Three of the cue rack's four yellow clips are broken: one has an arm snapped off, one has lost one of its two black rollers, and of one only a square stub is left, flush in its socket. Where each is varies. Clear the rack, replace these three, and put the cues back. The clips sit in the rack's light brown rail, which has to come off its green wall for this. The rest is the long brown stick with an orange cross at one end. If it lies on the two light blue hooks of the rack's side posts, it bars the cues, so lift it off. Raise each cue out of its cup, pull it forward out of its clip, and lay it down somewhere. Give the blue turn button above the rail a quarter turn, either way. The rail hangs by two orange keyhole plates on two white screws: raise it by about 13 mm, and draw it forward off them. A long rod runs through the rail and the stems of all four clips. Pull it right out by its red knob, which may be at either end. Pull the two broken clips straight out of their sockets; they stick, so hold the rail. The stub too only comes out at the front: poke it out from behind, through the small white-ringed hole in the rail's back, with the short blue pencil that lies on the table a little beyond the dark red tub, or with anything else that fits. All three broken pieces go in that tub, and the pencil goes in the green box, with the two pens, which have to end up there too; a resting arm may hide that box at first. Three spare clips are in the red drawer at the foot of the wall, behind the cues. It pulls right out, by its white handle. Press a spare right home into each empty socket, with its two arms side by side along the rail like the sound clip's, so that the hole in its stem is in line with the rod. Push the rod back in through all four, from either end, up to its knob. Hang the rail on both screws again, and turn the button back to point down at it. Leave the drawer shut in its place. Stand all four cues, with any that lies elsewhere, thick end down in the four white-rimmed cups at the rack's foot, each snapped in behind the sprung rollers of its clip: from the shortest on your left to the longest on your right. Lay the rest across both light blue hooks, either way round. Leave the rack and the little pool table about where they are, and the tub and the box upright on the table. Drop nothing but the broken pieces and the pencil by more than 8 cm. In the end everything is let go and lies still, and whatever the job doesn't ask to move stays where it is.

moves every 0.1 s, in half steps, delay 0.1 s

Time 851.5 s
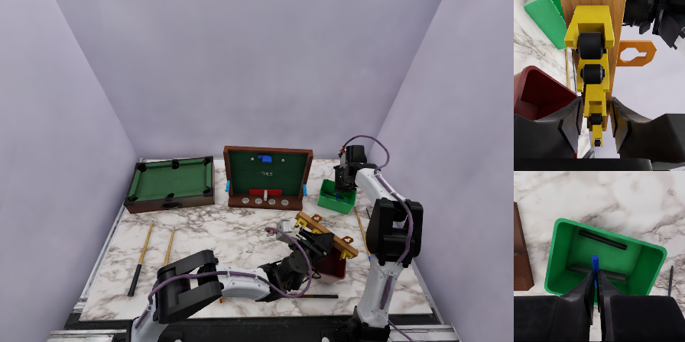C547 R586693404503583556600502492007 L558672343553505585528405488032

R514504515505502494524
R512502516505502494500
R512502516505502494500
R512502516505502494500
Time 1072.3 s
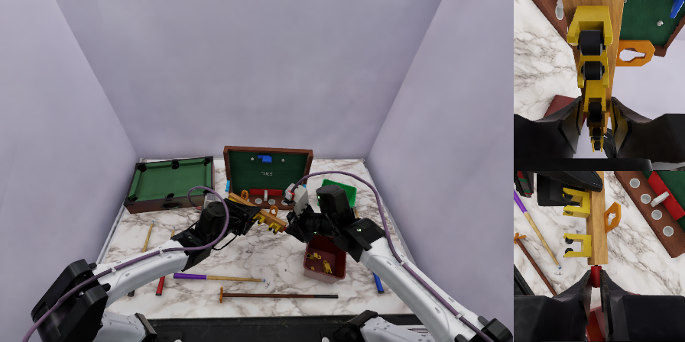C547 R525663344433558546557500582013 L502666360551538578521407531032

R497496503
R499496502
R499496502
R499496502
R499496502
R499496502
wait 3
R499498502502500501508
hold
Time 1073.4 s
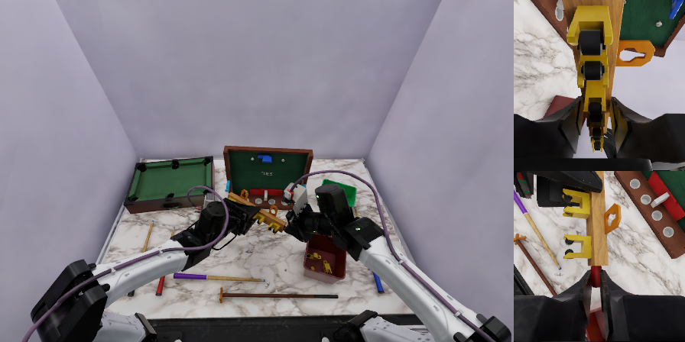C547 R525663344433558546557500582013 L502666360550537578521407531032

hold
hold
hold
R500498503502500501514
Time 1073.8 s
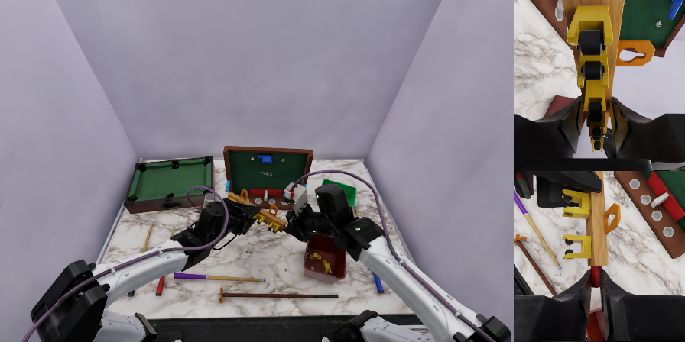C547 R525663344433558547557500582014 L502665360550537578521407531032

hold
R500500500500500500496
R503504497498500499487 L500510500
R504506495498498499490 L498516499
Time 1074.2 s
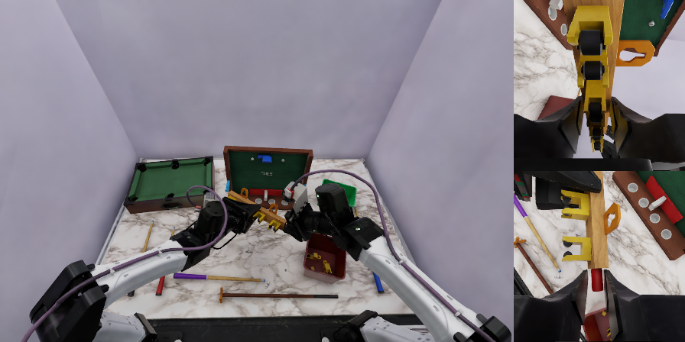C547 R524662345432556548557500582019 L502663360551535579518406529032

R504506495 L498516499
R503506497 L498516499
R501504496 L498516499
R501504496 L498516499
R501504496 L498516499
R501504496 L498514499
R500504494 L498514499
R501504496 L500512500
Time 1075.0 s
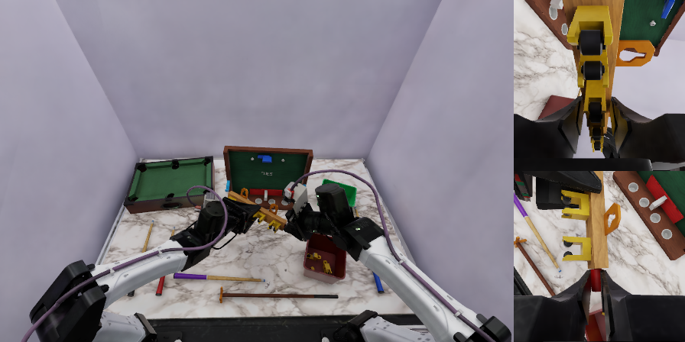C547 R524662345432557547557500582015 L502664360551535578519406530032

R500502497498500499519 L499510502
R501502498500500500519 L499510502
R498502499500500500515 L499506502
hold
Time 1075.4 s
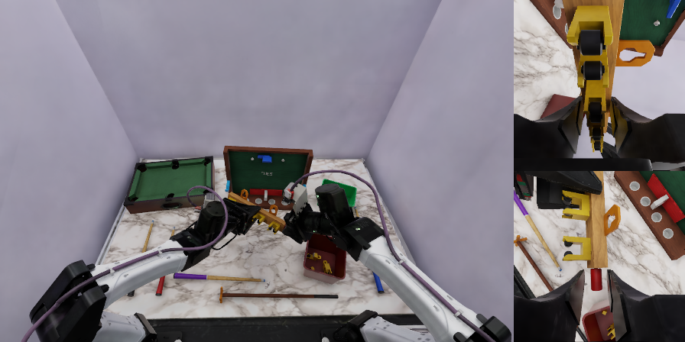C547 R524663344432557547557500582033 L502665360551537578520407531032

hold
hold
hold
L502496501
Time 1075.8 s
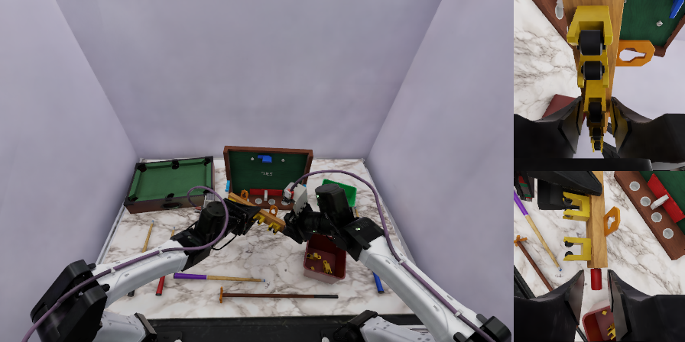C547 R524663344432557547557500582033 L502666360551538577521407531032

L502496501
L502496501
L502496501
L502496501
L502494501
L502494501
L502496501
L502494501
L502496501
L502496501
L502496501
hold
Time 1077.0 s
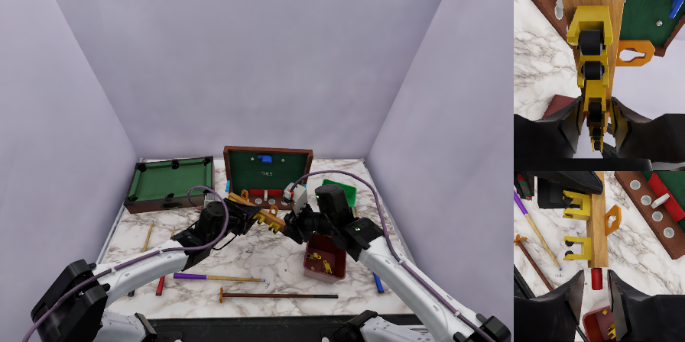C547 R524663344432557546557500582033 L502665360551537578521407531032

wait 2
R517502475496494499500
R534508450490490496500
R546512423484484494500
R539514428484482494500
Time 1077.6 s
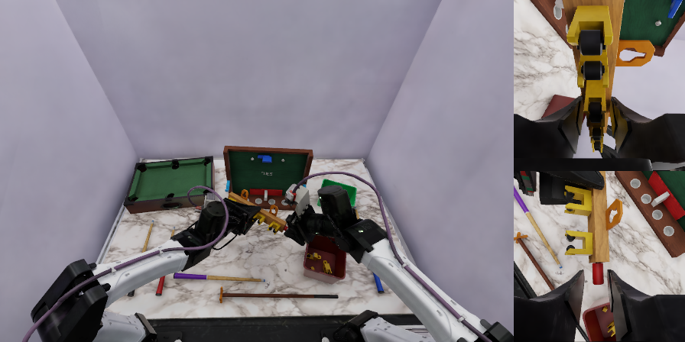C547 R527662342432557546556500583033 L502665360551537578520407531032

R543512424484482497500
R549508423483484501500
R540508436484486500500
R526492464491500511500
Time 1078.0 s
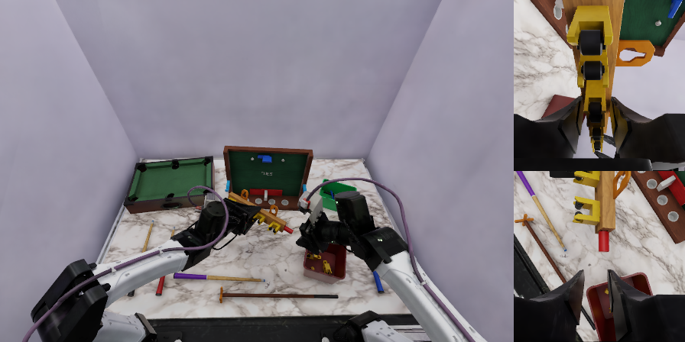C547 R535661335432559543554502584033 L502665360551537578520407531032

R509482492494512519500
R507478501488522529500
R508474499485528538500
R507472498481528542500
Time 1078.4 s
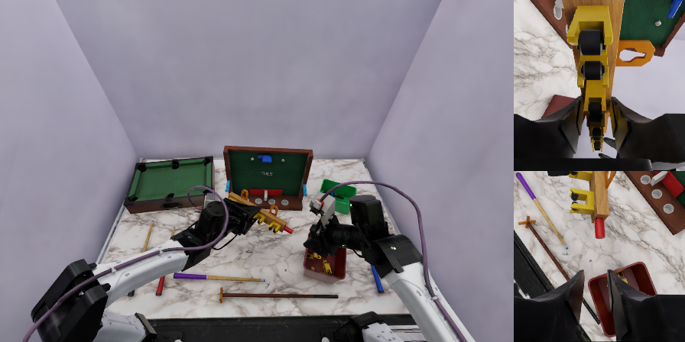C547 R539659333431555548560506579033 L502665360551537578520407531032

R505476497480528544500
R505476497479526545500
R505480497478526547500
R510480495476526548500
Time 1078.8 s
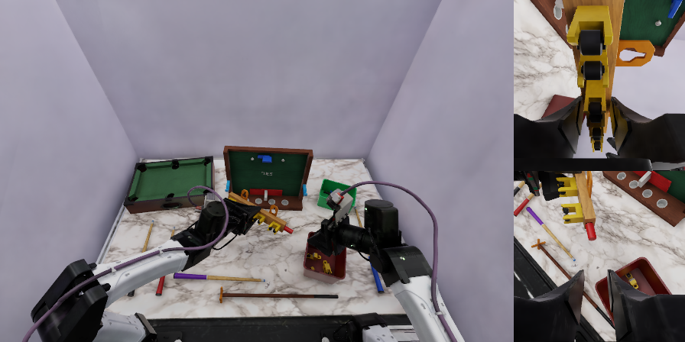C547 R542656334431545557571523567033 L502665360551537578520407531032

R511478496476526548500
R512478495475524547496 L502482525510490495490
R515478495476522545500 L503464551521480492490
R508484494481514537500 L502460552522480490490
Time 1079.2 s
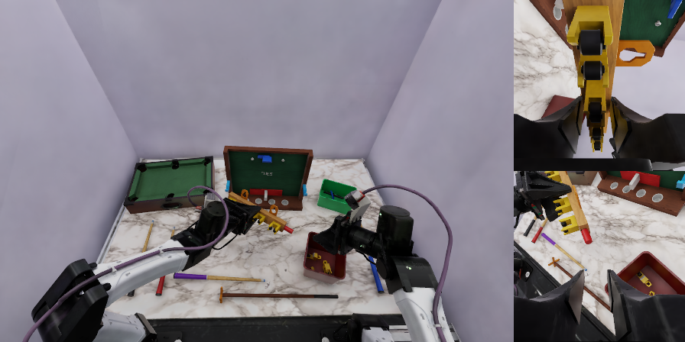C547 R546653334434537565575542551032 L502665361550536579520407530032

R508486494482514535500 L503452566526474488490
R509486492481514537500 L502444574530470487490
R511488494482514532500 L505448571527470487490
R517486496481518534500 L504454578526466488490
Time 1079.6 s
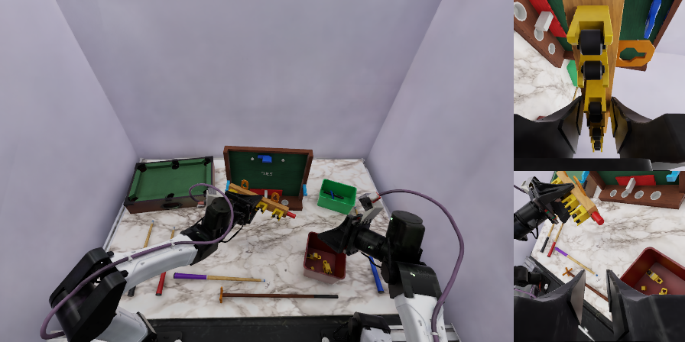C547 R550651334437531571573556540030 L504661371542526587513403522032

R518488495480518535500 L504458581528464490490
R512490495484514531500 L504462565524470491490
R518490495482516532500 L500466561522464490490
R518488495482516535500 L495468557523458489490
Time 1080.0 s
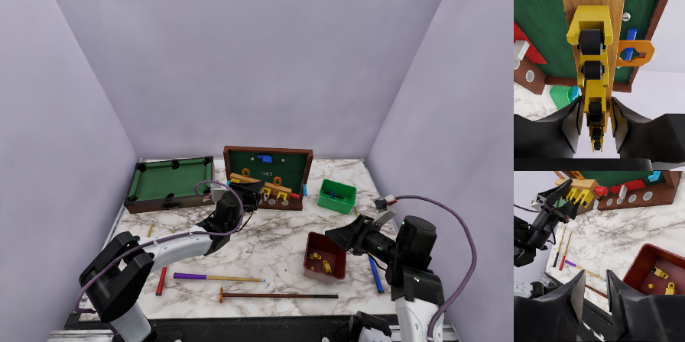C547 R554649335442528577569567527030 L506658382530515594507401513032

R527486494480522538500 L501468557525454487490
R532486496478526540500 L502476552523454486490
R530488497480526541500 L508496539514468493490
R528490498480524541500 L513506530508480497490
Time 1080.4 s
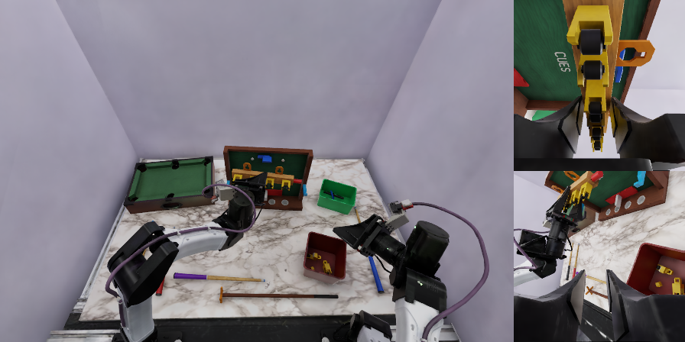C547 R560647335451525583562578513030 L508657391513504599500400504032

R517496496482516532500 L510504519503490500490
R508500497492506515500 L511506521
R500504497497498500500 L513510522
R497506497500496497500 L511510521
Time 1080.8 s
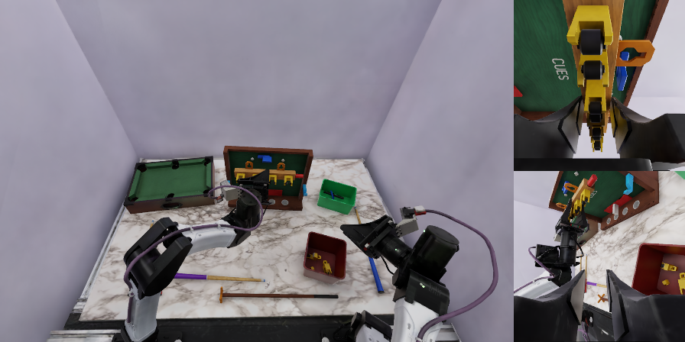C547 R564646336457525587554584503030 L510657395507501600498400501032

R497506497 L510516519496502505490
R497506497 L507518517495504506490
R498506499 L507512514495504506490
R498506499 L505514515495504506490
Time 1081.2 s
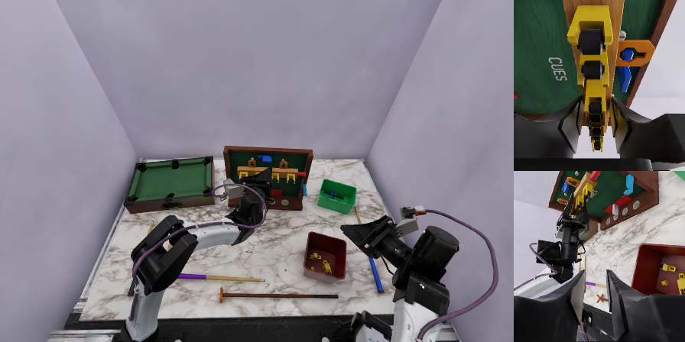C547 R564646336457524587555583504030 L513657397507500600498400500032

R498506499 L503520518493502508490
R498506499 L500522521493502508490
R497506497 L497522521493500508490
R497504497 L497520516493500508490
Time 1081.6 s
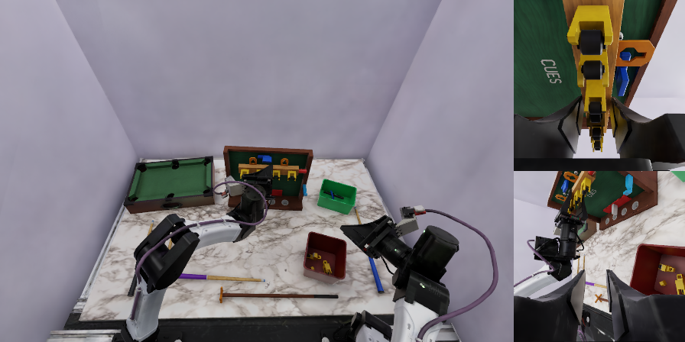C547 R564647336457525587556583504030 L514657400507499600497400500032

L498518511493500508490
L499518507493502508490
L499520504493502508490
L499522504492502509490
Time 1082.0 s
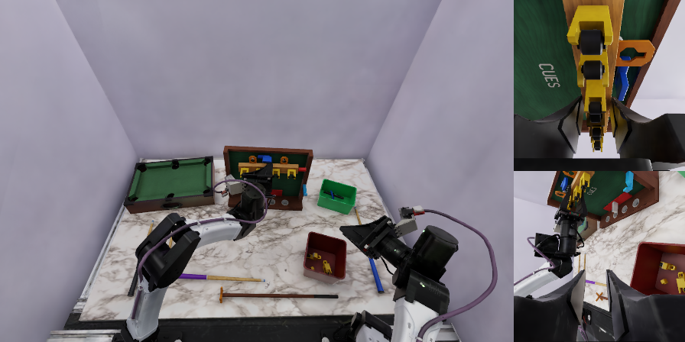C547 R564647335456525586555583504030 L513656401507499600496400499032

L497522503492502509490
L497520503493502508490
L499514502496502505490
L500506500
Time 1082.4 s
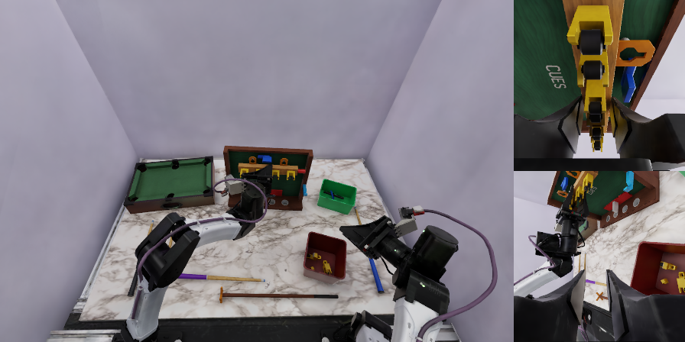C547 R564647335456525586555584504030 L513658401508502600499400502032

hold
hold
hold
hold
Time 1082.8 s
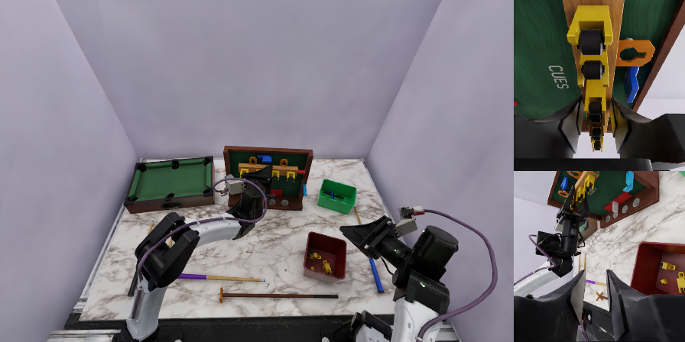C547 R564647335456525586555584504030 L513659402508503600500400503032

L496502505500496500490
L494502510
L494504510
L495502512
L499496510
L501492508
L500490506
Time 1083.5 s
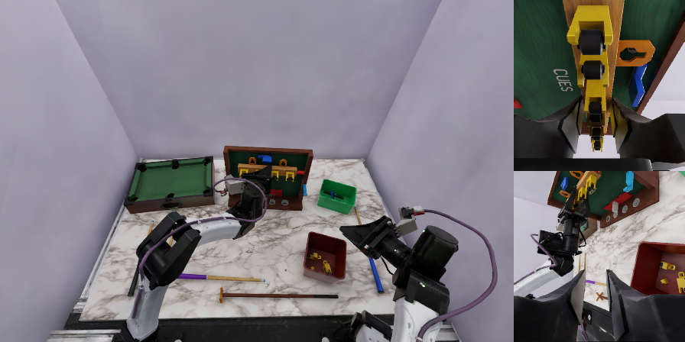C547 R564647335456525586555584504030 L513660403508503600501400503032

L499492504
L499496504
L499494504
L499496504
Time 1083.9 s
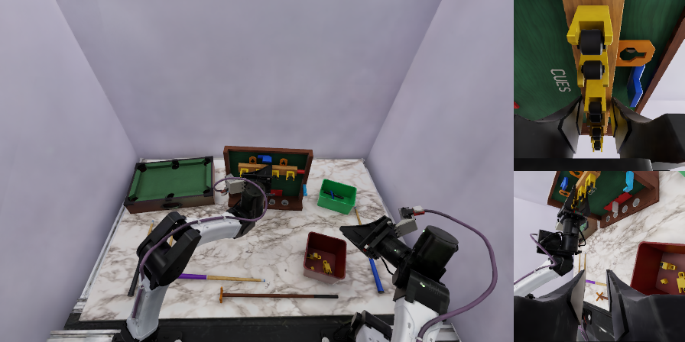C547 R564647335456525586555584504030 L513660403508503600500400503032

hold
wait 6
L497496500501498498490
L496492502
L496492502
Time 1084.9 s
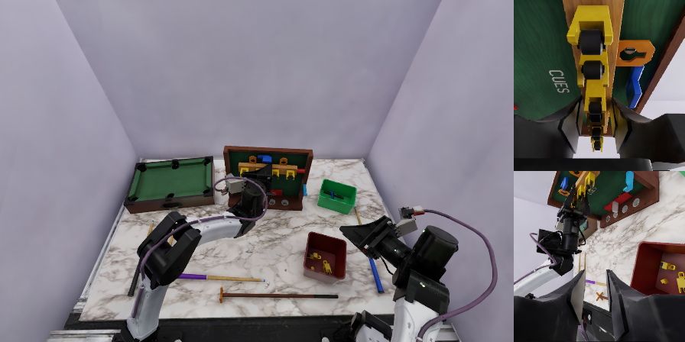C547 R564647335456525586555584504030 L513660403507503600500400503032

L499492502
L500494500
L500494500
hold
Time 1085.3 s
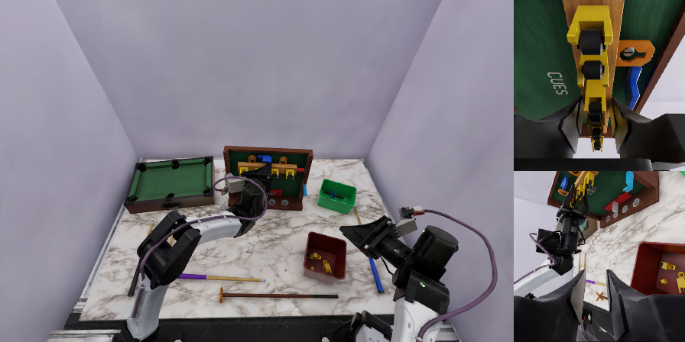C547 R564647335456525586555584504030 L513659404506502600500400502032

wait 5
L502496501503500500490
L502496504
L502496507
L502498510
L501504511501498498490
L501508511
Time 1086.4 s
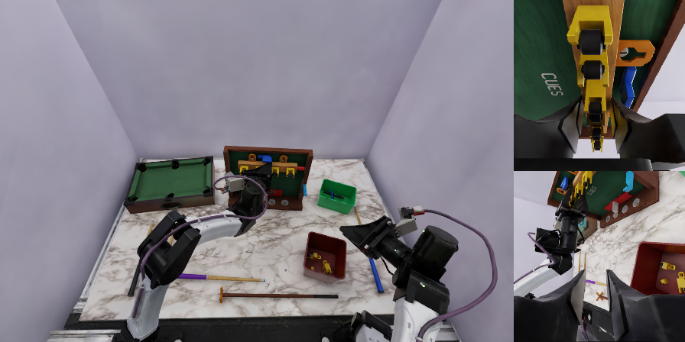C547 R564647335456525586555584504030 L513658404506501600499400501032

L501508511
L501508511
L501508511
L499508510
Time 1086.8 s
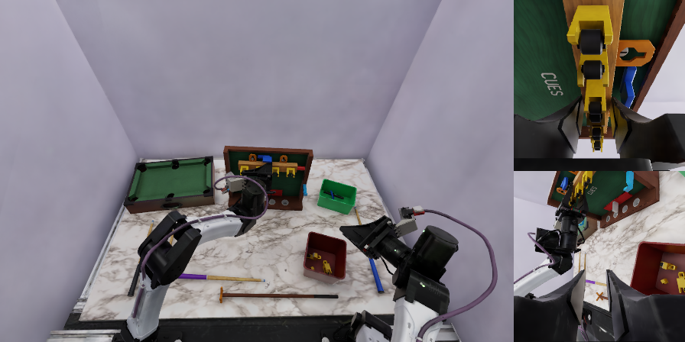C547 R564647335456525586555584504030 L513658404506501600499400501032

L499508510
L498508511
L499508510
L499508510
L499508502
L500508494500502500490
L499510486
L499510477499504502490
L497512470
L496510465497506503490
L495494469
L500476479503504497490
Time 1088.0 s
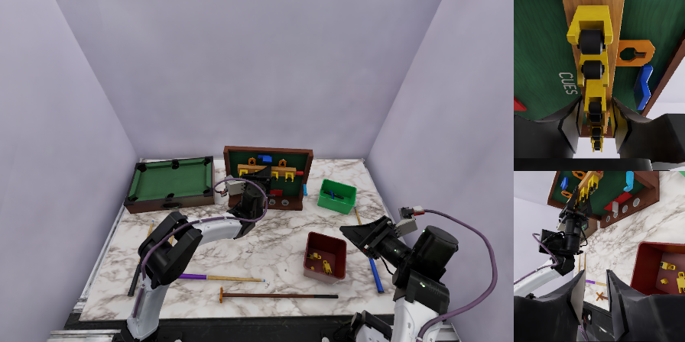C547 R564647335456525586555584504030 L512663403506505600503400505032

L502464486505502494490
L504462493507502492490
L504462498507502492490
L505462504507502492490
L505462507508500491490
L506472502505502494490
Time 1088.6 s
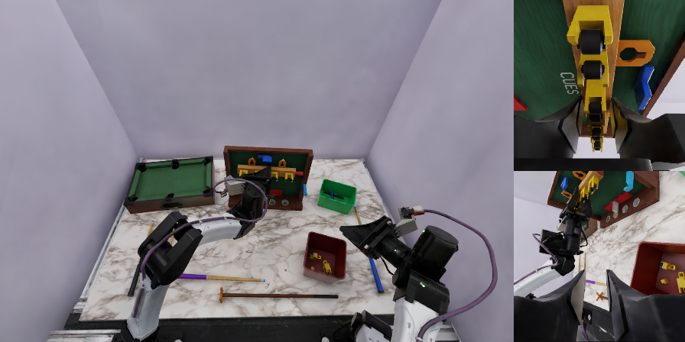C547 R564647335456525586555584504030 L512662403506504600502400504032

L506484500
L504492498
L504494498
L503494497
L503494497
L501494498
L501494498
L501494498
L501494498
L501494498
L501494498
L501494498
L501496498
L500496500
L500496500
L500496500
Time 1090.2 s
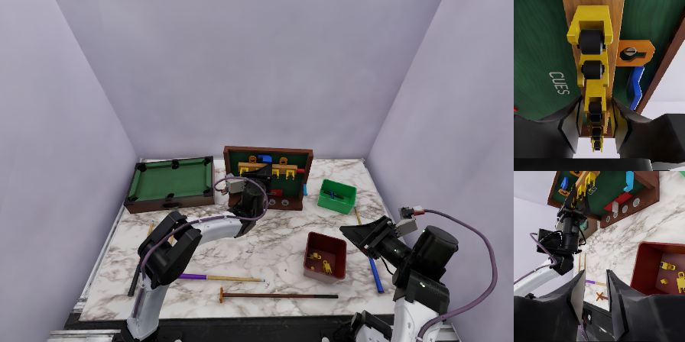C547 R564647335456525586555584504030 L513660404506502600501400502032

L500496500
L500496500
L500496500
L500496500
L500496500
L500496500
L498496499
L500496500
L499494502
L499494504503498497490
L499494507
L499494510
L499498513
L498506514
L497514513
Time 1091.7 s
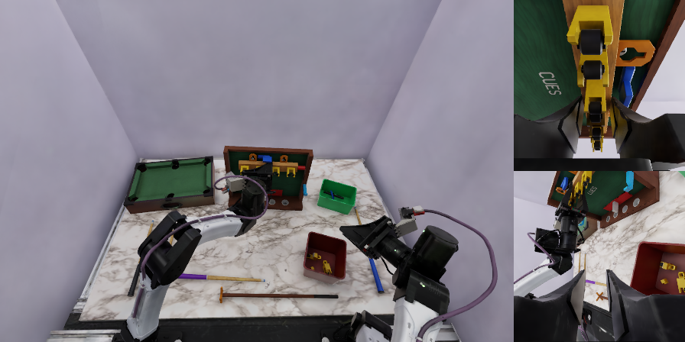C547 R564647335456525586555584504030 L513657404506501600499400501032

L498516511
L498516511
L498518511
L498518511
L498516511
L498516511
L498516511
L496518510
L496520510
L498524509
L498526509497498503490
L496528507
L496530507496498505490
L496532507496498505490
L495534506495498506490
L495536506495498506490
L495540506495498506490
L496540505495498506490
L495540506495498506490
L495538506495498506490
L495540506495498506490
L495538506495498506490
L495540506495498506490
L495540506495498506490
L495540506495498506490
L493542505495498506490
L493544505493498508490
L493548505493498508490
L492550503493498508490
L492554503492498509490
L492556503492498509490
L490560502492498509490
L490562502491498511490
L490562502491498511490
L489562504489498509490
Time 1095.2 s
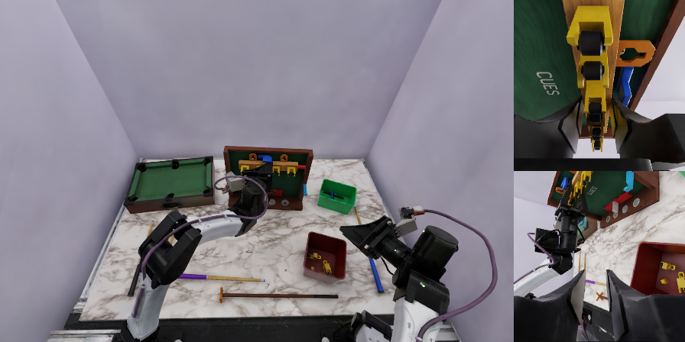C547 R564647335456525586555584504030 L513657404506500600498400500032

L489562504489498509490
L490562502491498511490
L490562502491498511490
L490562502491498511490
L489562504489498509490
L489562504489498509490
L489566501488498511490
L489572501488498514490
L489574501485498514490
L487578499484498515490
L486580501484498515490
L487584499483498517490
L487586499483498517490
L486586498483498517490
L486586498483498517490
L486586498483498517490
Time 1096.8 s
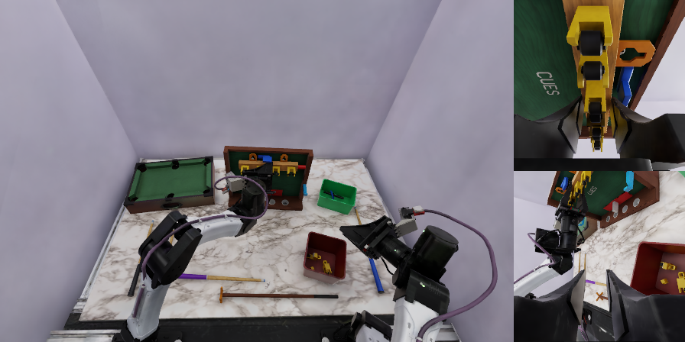C547 R564647335456525586555584504030 L513657404506500600498400500032

L487584499483498517490
L487582499484498515490
L489574498485498514490
L493558496487498512490
